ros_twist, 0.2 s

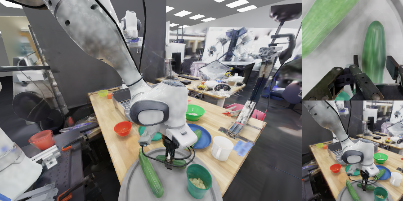R 500 -253 25, 0 0 -100, 81 59 -1, 49. Camera 288 -444 448, 51 75 -43, 81 -58 -5

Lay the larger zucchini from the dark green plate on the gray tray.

twist: {linear: {x: 0.001, y: -0.001, z: 0.130}, angular: {x: 0.00, y: 0.00, z: 0.00}}
gripper: {position: 0.049}
